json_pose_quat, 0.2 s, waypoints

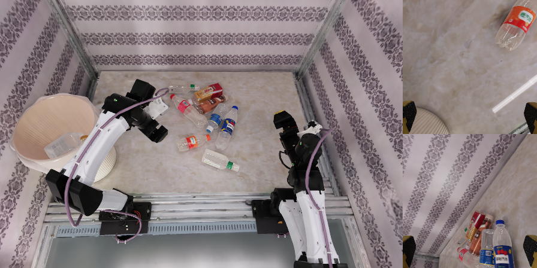R 258 -297 263, 98 6 -18, -12 -50 -85, 93. L 264 185 230, 33 -13 -93, -66 -74 -13, 92. Camera -181 25 950, 49 -3 -87, -3 -100 2
{"right": {"position": [0.258, -0.297, 0.263], "rotation": [0.339, -0.675, 0.365, -0.544], "gripper": 0.093}, "left": {"position": [0.264, 0.185, 0.230], "rotation": [0.001, 0.914, -0.364, 0.181], "gripper": 0.092}}

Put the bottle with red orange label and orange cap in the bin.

{"right": {"rotation": [0.343, -0.674, 0.366, -0.543]}, "left": {"position": [0.282, 0.120, 0.178], "rotation": [0.035, 0.883, -0.434, 0.178], "gripper": 0.093}}
